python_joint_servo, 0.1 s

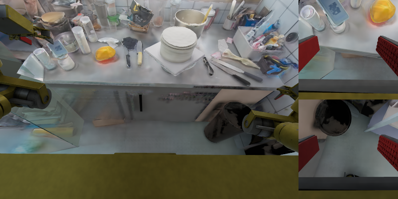R joints -56 78 -81 119 -13 -146 -138, 357 -655 149, 9 -24 -97, -93 -38 1, 83. L joints -145 -87 103 -108 -6 130 -20, 585 474 296, 53 7 -85, 12 -99 0, 83. Torso joints 134. Base. Head 0 57. Camera 60 0 657, 54 -2 -84, 0 -100 3
right.servo_j([-0.972, 1.362, -1.418, 2.084, -0.234, -2.546, -2.400])
right.gripper.move(0.083)
left.servo_j([-2.524, -1.512, 1.794, -1.887, -0.096, 2.275, -0.347])
left.gripper.move(0.083)
torso.move(0.134)
base.move(0.000, 0.000, 0.000)
head.move(0.000, 0.998)

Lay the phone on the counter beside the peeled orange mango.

base.move(0.010, -0.001, 0.004)
